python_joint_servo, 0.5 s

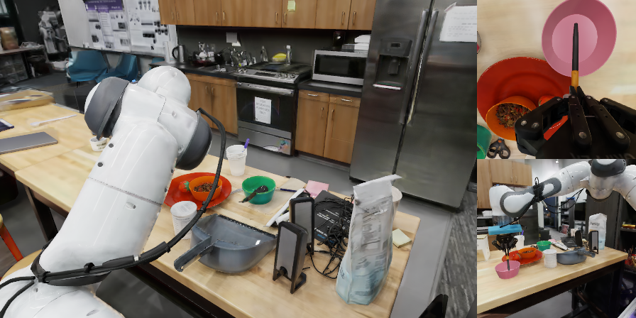R joints -6 44 52 -86 -42 115 69, 601 380 84, 7 -3 -100, 24 97 -1, 7. Camera -122 -336 623, 79 43 -44, 46 -89 -3
arm.servo_j([-0.099, 0.766, 0.913, -1.507, -0.732, 2.006, 1.206])
arm.gripper.move(0.007)

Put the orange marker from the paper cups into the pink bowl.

arm.servo_j([-0.091, 0.781, 0.899, -1.509, -0.748, 2.037, 1.222])
arm.gripper.move(0.032)
